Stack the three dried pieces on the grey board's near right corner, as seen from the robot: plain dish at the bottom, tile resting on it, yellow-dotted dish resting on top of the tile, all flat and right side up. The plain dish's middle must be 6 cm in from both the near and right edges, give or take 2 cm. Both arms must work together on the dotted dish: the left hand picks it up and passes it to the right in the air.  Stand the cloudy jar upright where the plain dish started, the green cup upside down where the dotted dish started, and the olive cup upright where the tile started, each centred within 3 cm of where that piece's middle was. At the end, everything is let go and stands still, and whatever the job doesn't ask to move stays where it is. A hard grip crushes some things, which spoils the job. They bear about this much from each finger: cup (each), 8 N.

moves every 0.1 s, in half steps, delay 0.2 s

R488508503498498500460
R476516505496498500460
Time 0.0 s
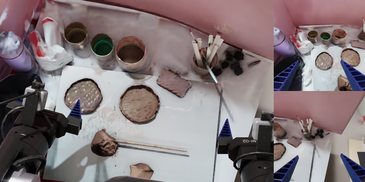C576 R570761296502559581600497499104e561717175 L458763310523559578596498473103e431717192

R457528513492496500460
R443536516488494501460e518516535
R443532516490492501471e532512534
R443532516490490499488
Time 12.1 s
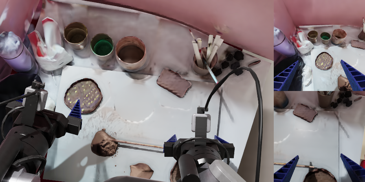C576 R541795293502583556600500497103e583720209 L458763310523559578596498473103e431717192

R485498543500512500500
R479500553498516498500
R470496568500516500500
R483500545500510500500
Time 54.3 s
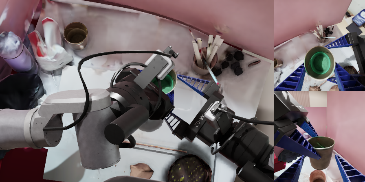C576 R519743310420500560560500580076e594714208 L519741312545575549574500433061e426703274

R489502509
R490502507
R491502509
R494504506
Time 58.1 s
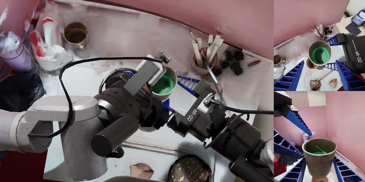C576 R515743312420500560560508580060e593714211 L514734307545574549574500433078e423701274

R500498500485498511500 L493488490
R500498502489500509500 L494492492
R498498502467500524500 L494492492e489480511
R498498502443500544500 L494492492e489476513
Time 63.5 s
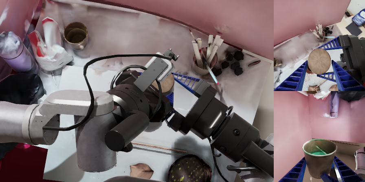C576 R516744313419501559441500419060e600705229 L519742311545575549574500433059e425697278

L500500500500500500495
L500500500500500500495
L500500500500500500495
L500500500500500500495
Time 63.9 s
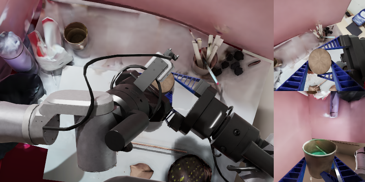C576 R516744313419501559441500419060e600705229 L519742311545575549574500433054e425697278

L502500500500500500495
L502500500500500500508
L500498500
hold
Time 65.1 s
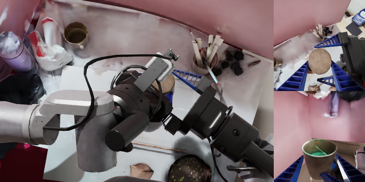C576 R515744313419500559441500419079e601705229 L519741311545575549574500433053e425697278

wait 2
R512500493
R521500485
R538502470
R552502459
R544504465
R542504465 L496504500500496500500
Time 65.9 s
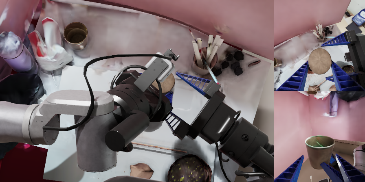C576 R521743309419500559441501419079e603703226 L519741311545575549574500433053e425697278

R552502461 L492508500500492500500
R558506458 L492512498500492500500
R558506460 L488518499500488500500
R560506460 L480524499500482500500
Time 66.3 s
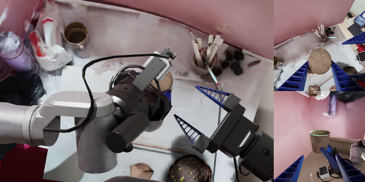C576 R532743302419500559441501419079e608699221 L518742312543574551576500436053e425698277

R562508460 L478528497498478500500
R540508473 L488520497498486500500
R540508473 L482524499498482500500
R552502465 L468534504498472500500
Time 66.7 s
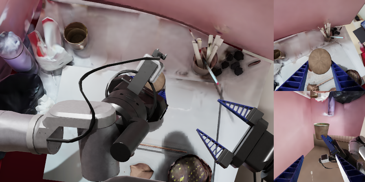C576 R543743295419500559441501419079e612695217 L514745312537574557584500446053e426702275

R548508469 L476532499498478502500
R531508480 L472532500498476502500
R523504483 L464538502500466500500
R515504487 L458548503498462500500
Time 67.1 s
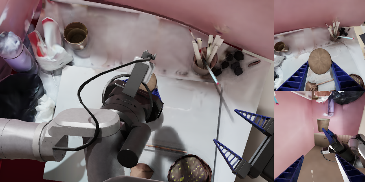C576 R551743289419500559441501419079e614692214 L509750314526574562592500461053e428706272

R506506494 L460546500498464502500
R502504496 L458544503498464502500
R502504498 L460546502498464500500e522532465
R500502498 L452550505498468502500e508528461
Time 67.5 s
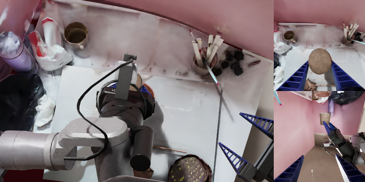C576 R554743288419500559441501419079e614692213 L501758315509574567599500487053e431711267

R500502496 L448556503498472502500
L466536504498484500500
L470536502498494500500
L456546507500494500500
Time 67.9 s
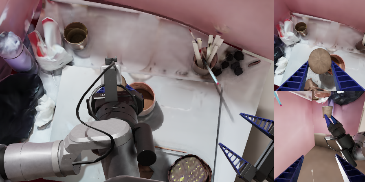C576 R554744288420500559441500420079e614692213 L491767316494574567600500509053e432716261

L448552505500492502500
L452550505
L450552505e466504470
L446556503e466504468
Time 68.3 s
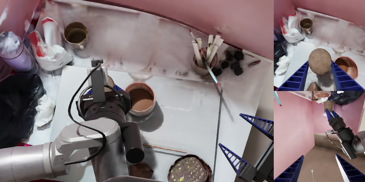C576 R554744288419500559441500419079e614692213 L484775318492574567599499513053e427716257

L462538500
L466536502
L468542506
L460544502
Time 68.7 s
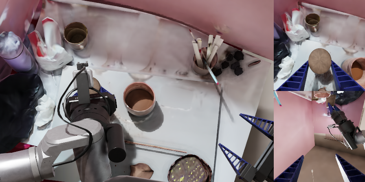C576 R554744287419500559441500419079e614692213 L475784319492574567599500513053e421716253

L470536500
L484522499
L492522497
L496524498
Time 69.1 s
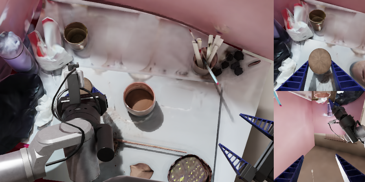C576 R554744287419500559441500419079e614692213 L469791320491574567599500513053e419716252

L498526496
Re498506492 L500520496
Re496506492 L500518496
R502498504 L498518496
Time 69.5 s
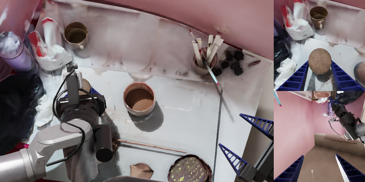C576 R554744287419501559441500419079e614692213 L468794321491574567599500513053e419716251

L498518494
L500518494
L500512496
L500506496
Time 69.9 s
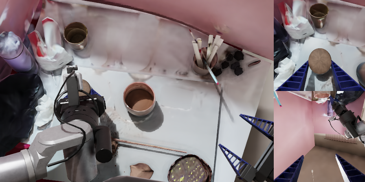C576 R554744287420501559441500420079e614692212 L468797321491574567599500513053e420717251

L500504496
L500504496
L500504496
L502504496
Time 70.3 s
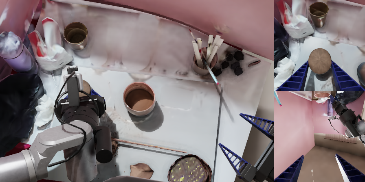C576 R554744288419500559441500419079e614692212 L468798320491574567599500513053e420717251

L500504498
hold
hold
hold
hold
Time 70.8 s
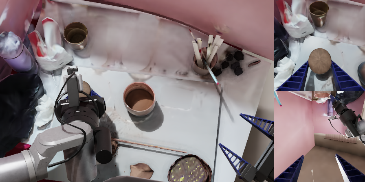C576 R554744287419500559441500419079e614692212 L468798320491574567599500513053e420717250

L500500500498500500523
L500500500498500500523
L500498502500500500513
L500496502
L502488498
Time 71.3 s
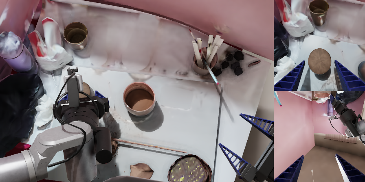C576 R554744287419500559441500419079e614692212 L468799320491575566599500513074e420717250

L502480492
L505466484
L507454478
L519458509
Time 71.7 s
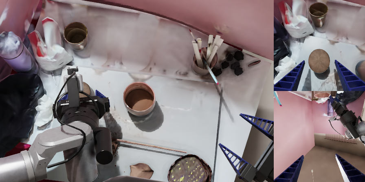C576 R554744287419500559441500419079e614692212 L468795319491574566599500513075e419716251

L527468540
L528478562
L524488567500502500500
L520494563
